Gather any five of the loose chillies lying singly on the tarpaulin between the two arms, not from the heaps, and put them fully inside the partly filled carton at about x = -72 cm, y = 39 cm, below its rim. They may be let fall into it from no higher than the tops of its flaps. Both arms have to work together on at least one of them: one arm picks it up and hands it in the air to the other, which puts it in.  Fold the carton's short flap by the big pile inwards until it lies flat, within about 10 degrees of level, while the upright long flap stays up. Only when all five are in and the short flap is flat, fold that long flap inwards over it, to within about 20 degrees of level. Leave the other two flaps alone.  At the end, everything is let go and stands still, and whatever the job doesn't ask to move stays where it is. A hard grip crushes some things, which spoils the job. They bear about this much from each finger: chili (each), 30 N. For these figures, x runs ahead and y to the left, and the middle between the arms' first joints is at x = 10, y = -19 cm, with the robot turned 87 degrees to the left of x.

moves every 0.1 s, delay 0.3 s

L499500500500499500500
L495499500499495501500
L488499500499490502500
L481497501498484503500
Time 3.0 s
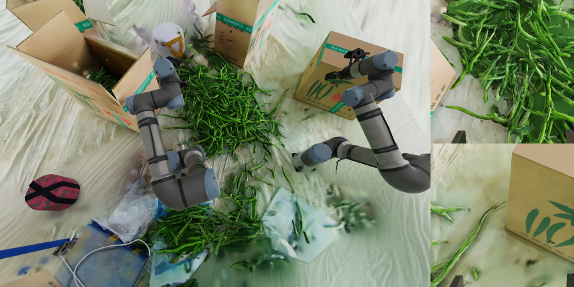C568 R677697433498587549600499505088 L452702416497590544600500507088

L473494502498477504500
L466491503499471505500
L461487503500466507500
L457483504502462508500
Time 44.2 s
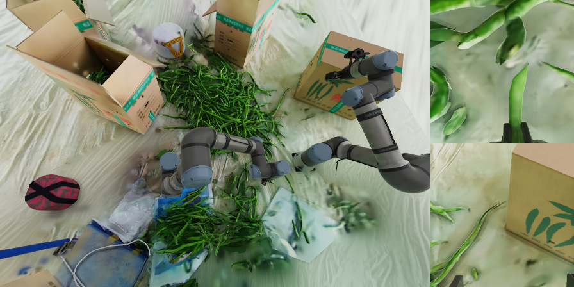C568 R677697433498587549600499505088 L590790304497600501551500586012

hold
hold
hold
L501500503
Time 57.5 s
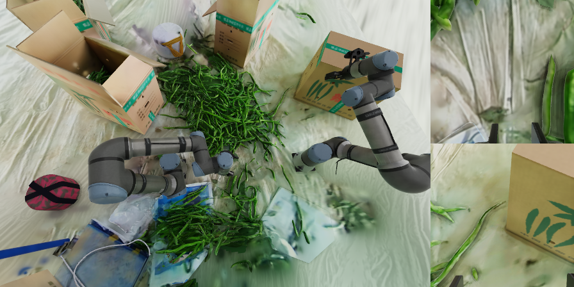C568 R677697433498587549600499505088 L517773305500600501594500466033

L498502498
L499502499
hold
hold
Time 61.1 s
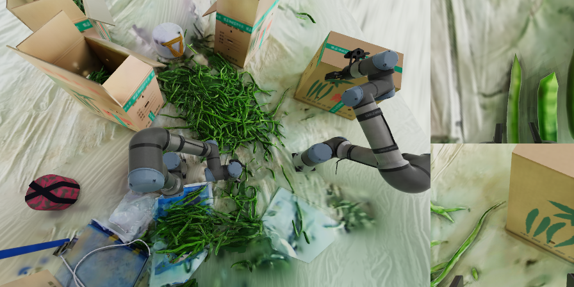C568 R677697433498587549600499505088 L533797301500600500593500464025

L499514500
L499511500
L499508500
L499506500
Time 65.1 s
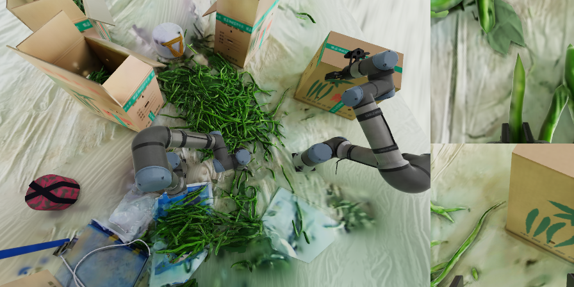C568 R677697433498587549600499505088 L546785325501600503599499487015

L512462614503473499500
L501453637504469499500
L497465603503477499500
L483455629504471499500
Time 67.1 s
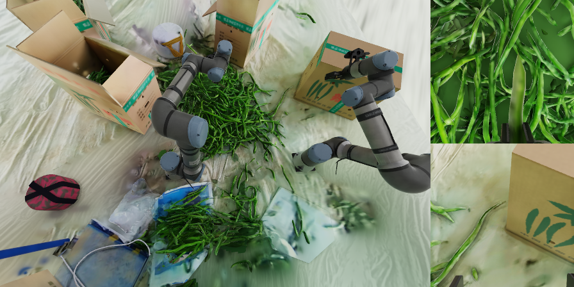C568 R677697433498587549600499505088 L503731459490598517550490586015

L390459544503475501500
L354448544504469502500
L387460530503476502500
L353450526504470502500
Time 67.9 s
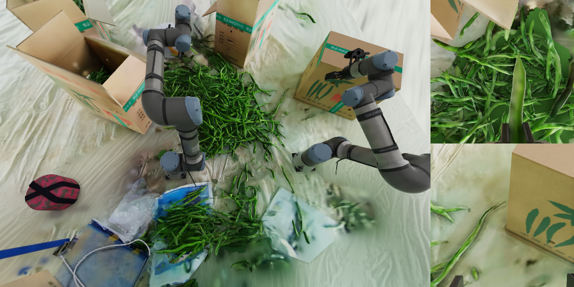C568 R677697433498587549600499505088 L443708483480597516507485599015

L395466492502478502500
L371459480503473503500
L403469482502480502500
L383462470502475503500
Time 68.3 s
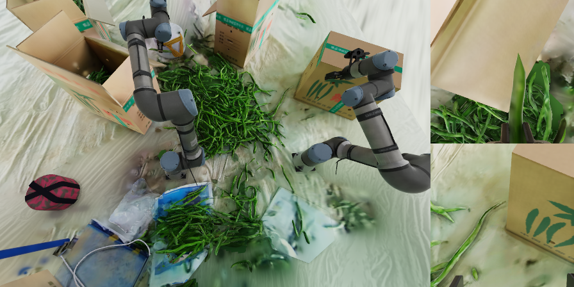C568 R677697433498587549600499505088 L413698483475596514486483597015

L371458458502473503500
L395466464502477502500
L390464455502476503500
L394465449502476503500
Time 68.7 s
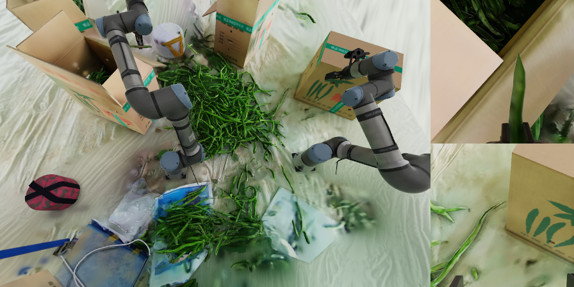C568 R677697433498587549600499505088 L386689478470595510468480593015

L396465444502476503500
L405468443502478503500
L422474449501481502500
L444481461501486501500
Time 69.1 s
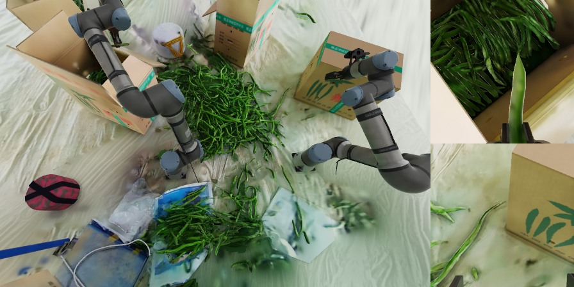C568 R677697433498587549600499505088 L359680467466594506450477584015

L464489475501491501500
L480494486500495500500
L490498493
L495500497
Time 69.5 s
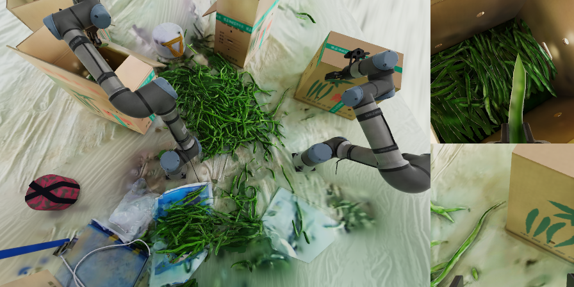C568 R677697433498587549600499505088 L341673456464593502439475575015

L497501499
L499501500
hold
hold
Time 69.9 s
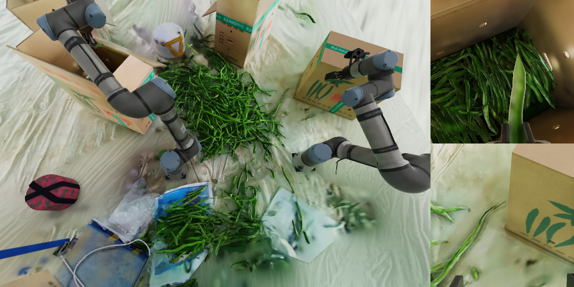C568 R677697433498587549600499505088 L339672454464593501438475574015

hold
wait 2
L500500500500500500518
L500500500500500500518
L500500500500500500518
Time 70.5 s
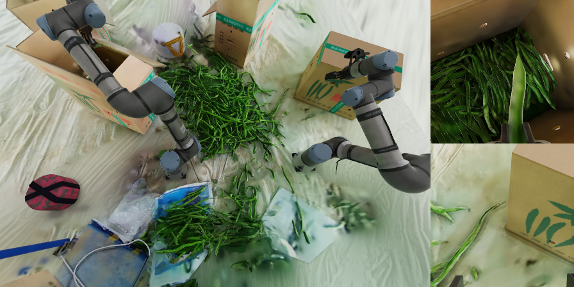C568 R677697433498587549600499505088 L339673454464593501437476574015

L500500500500500500518
L500500500500500500509
hold
hold
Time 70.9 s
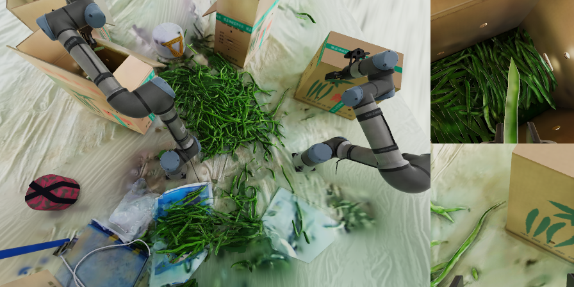C568 R677697433498587549600499505088 L339673454464593501437476574033

hold
hold
hold
L505501505500501500500
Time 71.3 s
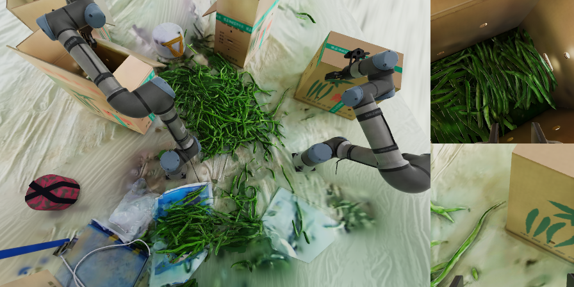C568 R677697433498587549600499505088 L339673454464593501437476574032

L521506518501504500500
L546513538501509499500
L578523560501515498500
L615531579501521497500
L599526566500518497500
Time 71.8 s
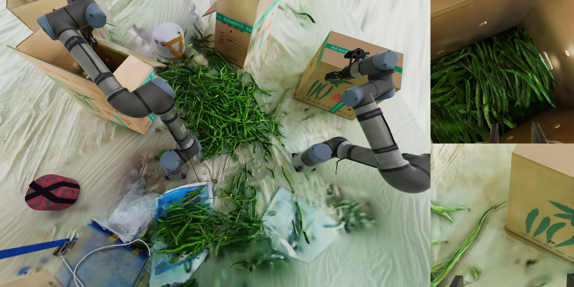C568 R677697433498587549600499505088 L341674456465593501439476575032

L628532573500522496500
L598524553500517497500
L633534560499522496500
L605527544499517497500
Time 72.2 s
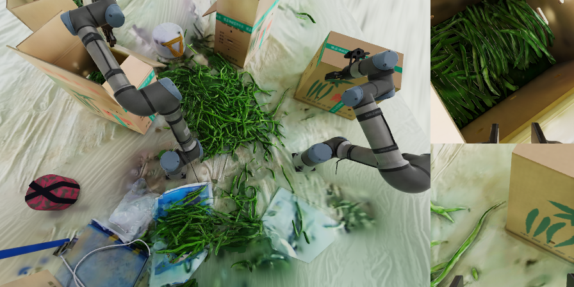C568 R677697433498587549600499505088 L365680473467594507450476583032

L647536549499523496500
L616529535499518497500
L659538535499524496500
L625530524499519497500
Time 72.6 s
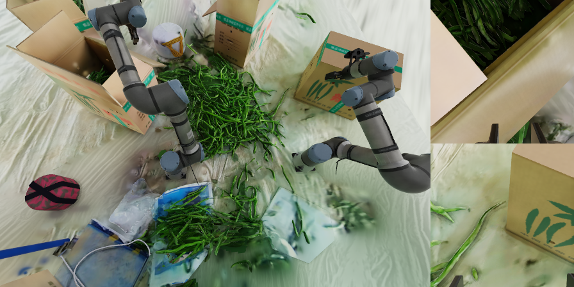C568 R677697433498587549600499505088 L393687486471595512464478591032

L667540518498525496500
L631531511499519497500
L598524506499514498500
L632531496498519498500
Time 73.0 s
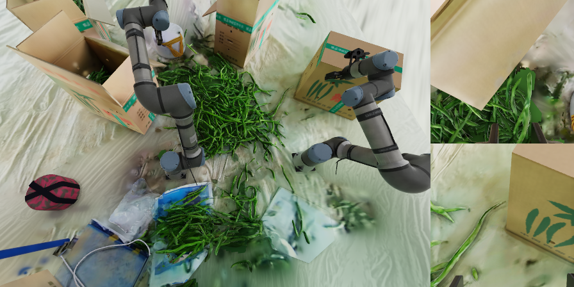C568 R677697433498587549600499505088 L427695494476596515480480596032

L603525495499515498500
L651536481498522497500
L620529482498517498500
L655538465497523497500
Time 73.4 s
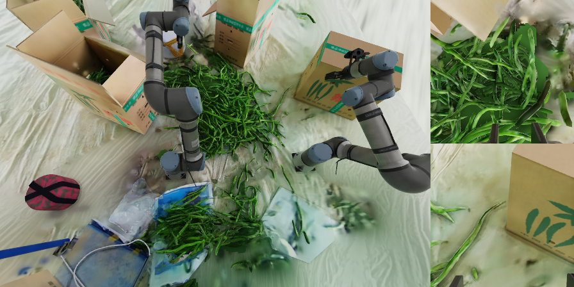C568 R677697433498587549600499505088 L457701495481597518494481598032

L619529470498517498500
L644536453497522497500
L609527461498516498500
L627533445497520498500
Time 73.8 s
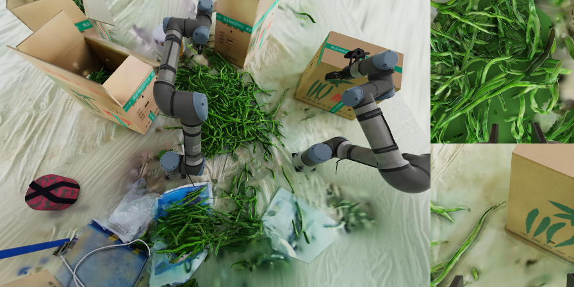C568 R677697433498587549600499505088 L490709490486597519511483598032

L595525456498515499500
L606529444497517499500
L606529437497518499500
L584524448498514499500
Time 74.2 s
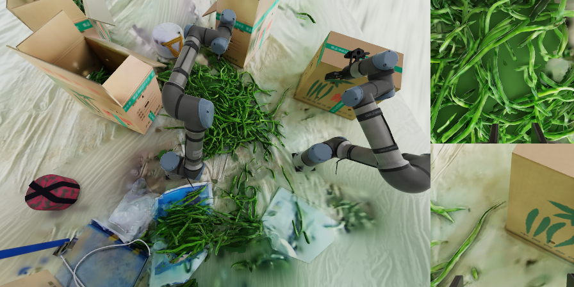C568 R677697433498587549600499505088 L519716479490598519525484595032

L576522449498513499500
L556517459498510499500
L538512471499507499500
L524508482499504499500
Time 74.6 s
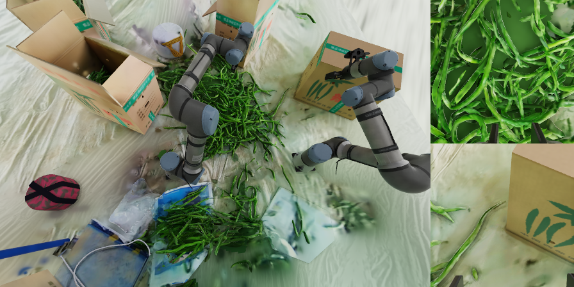C568 R677697433498587549600499505088 L541722466493598518537486592032

L513505490
L506502495
L503501497
L502501498
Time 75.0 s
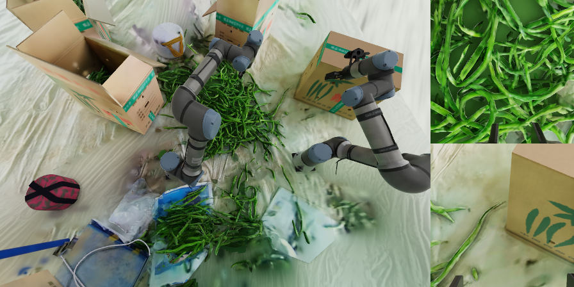C568 R677697433498587549600499505088 L550725460495598517542486590032

hold
hold
hold
hold
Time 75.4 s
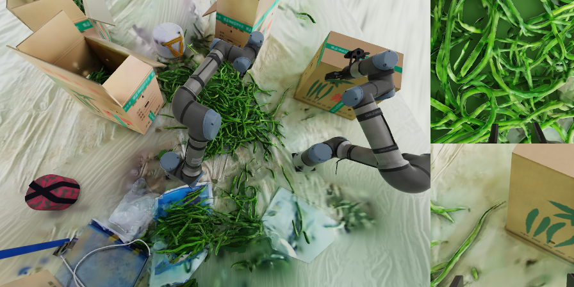C568 R677697433498587549600499505088 L551725459495598517542486590032

hold
L505501496500501500500
L521506482500504500500
L546514459499509500500
L574523429498515500500
L600533395497521499500
L584528409497518499500
L596536381496522499500
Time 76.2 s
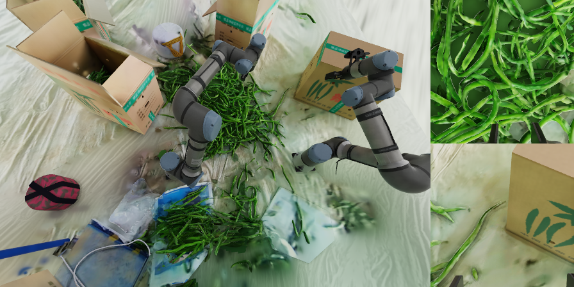C568 R677697433498587549600499505088 L558727453496598517546487588032

L569528409497516500500
L581536374497521500500
L560528401497516500500
L571537359496522500500
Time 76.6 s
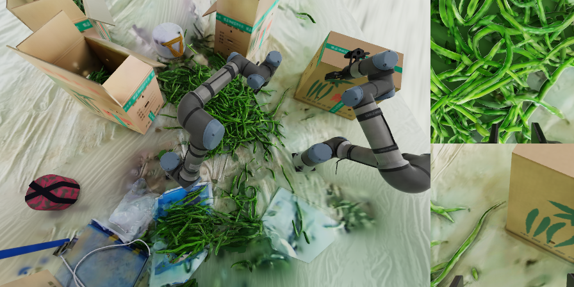C568 R677697433498587549600499505088 L580735428500599515561488579032

L553529389497518501500
L559539346496524501500
L543530379497519501500
L543539336496524501500
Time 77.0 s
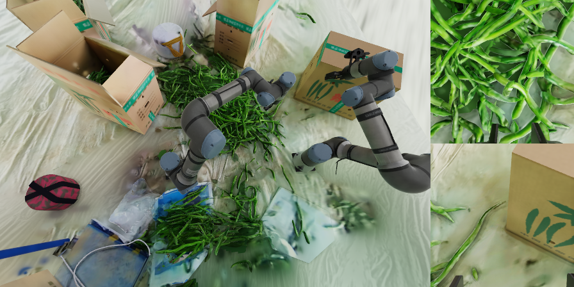C568 R677697433498587549600499505088 L597742400502599512572490568032

L529531372497519501500
L519523404498514501500
L515531370498518501500
L509524399498514501500
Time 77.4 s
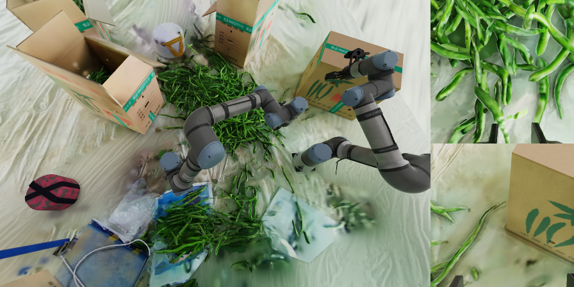C568 R677697433498587549600499505088 L608750366503600509584493554032

L503535350497521502500
L500528381498517502500
L488536345497523502500
L488528381498517502500
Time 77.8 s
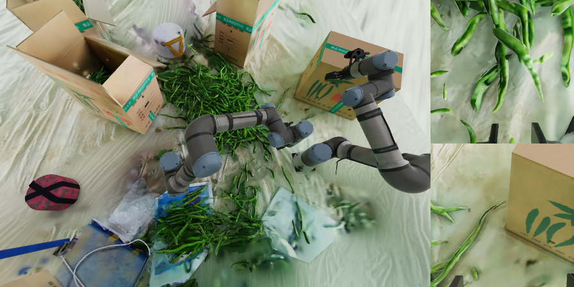C568 R677697433498587549600499505088 L612756339504600507590494543032

L474534355497521502500
L477526390498516502500
L465530371498519502500
L471523404498515502500
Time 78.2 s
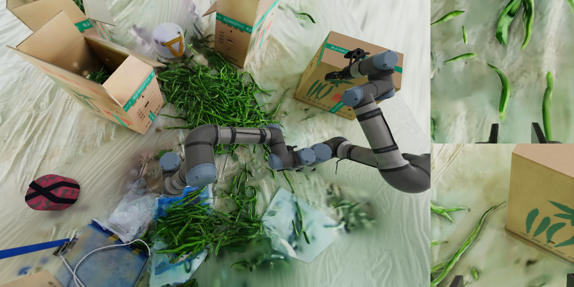C568 R677697433498587549600499505088 L610764306503600504596496528032

L460526392498517502500
L454527391498518502500
L451526396498517502500
L458521416499514502500
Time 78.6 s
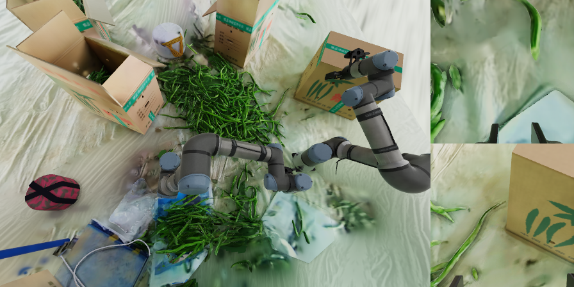C568 R677697433498587549600499505088 L603770278502600502599498514032

L470515443499509502500
L481509467500505501500
L490506483
L495504492
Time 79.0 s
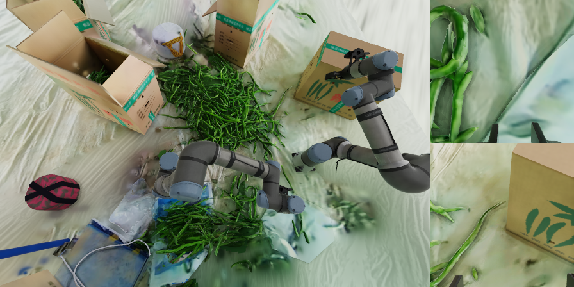C568 R677697433498587549600499505088 L592775255501600500600499500032

L498502497
L499502499
hold
hold
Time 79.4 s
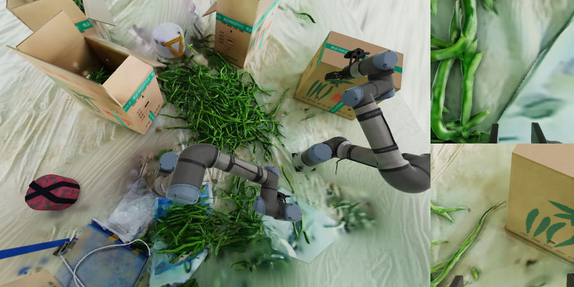C568 R677697433498587549600499505088 L589776250500600500600500498032

hold
hold
hold
hold
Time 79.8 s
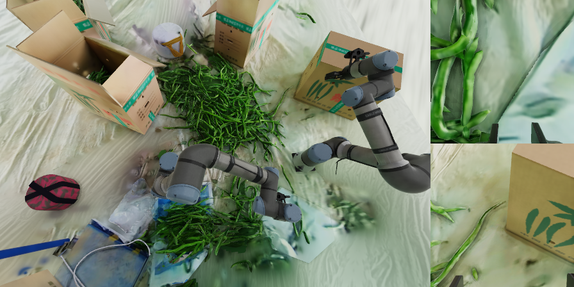C568 R677697433498587549600499505088 L589777250500600500600500498032

L491509501500502500500
L470528503500506500500
L448546506500509500500
L441549506500510500500
L452538505500508500500
L467525504500506500500
L482512502500503500500
L491505501
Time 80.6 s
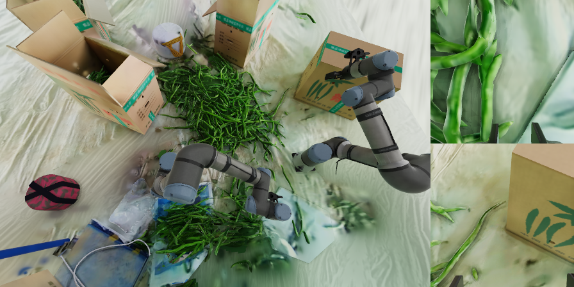C568 R677697433498587549600499505088 L578787252500600500600500492032

L496501500
hold
hold
hold
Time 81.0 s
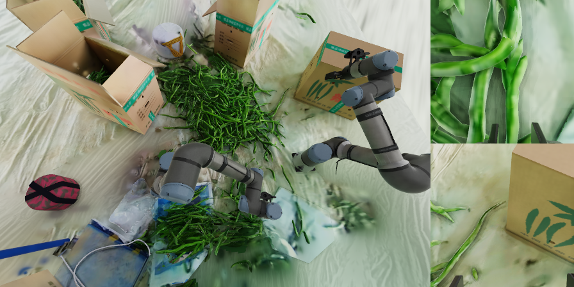C568 R677697433498587549600499505088 L574791252499600501599501489032

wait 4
L501506500500499500492
L502512501500498500492
L503518501500496500492
L502517502500496500490
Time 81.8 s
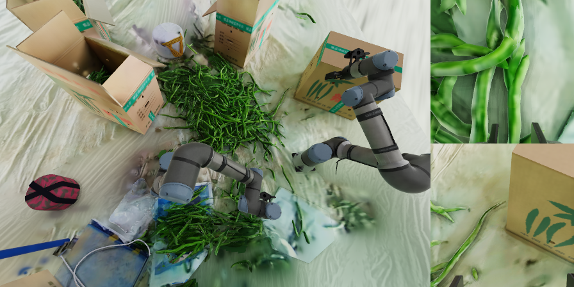C568 R677697433498587549600499505088 L573790252500600500599500489032

L501519502
L500519502
L500519501
L500518501
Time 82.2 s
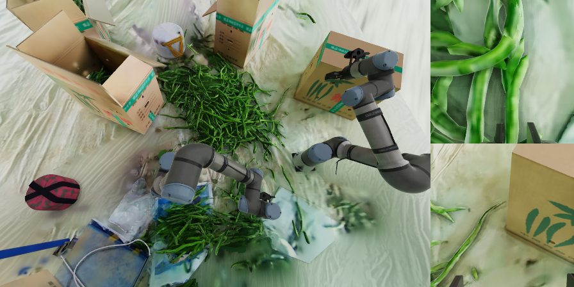C568 R677697433498587549600499505088 L574794252500600500600500491024

L499515501
L499512501
L499509501
L499507501
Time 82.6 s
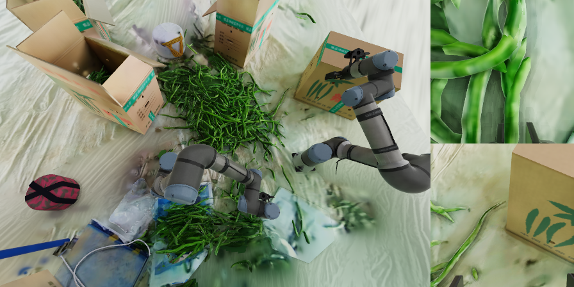C568 R677697433498587549600499505088 L574797252500600500600500492022

L499506501500500500494
L499505501500500500494
L499504501500500501494
L499504501
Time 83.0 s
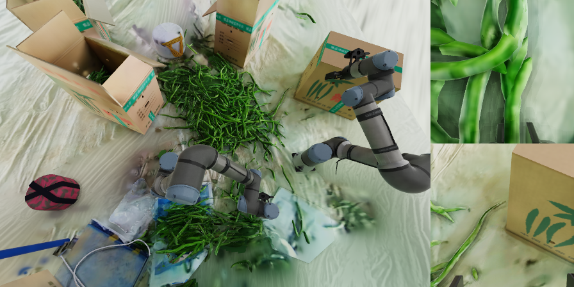C568 R677697433498587549600499505088 L574799252500600500600500492022

L499503501
L500502501
L505499498
L511496495
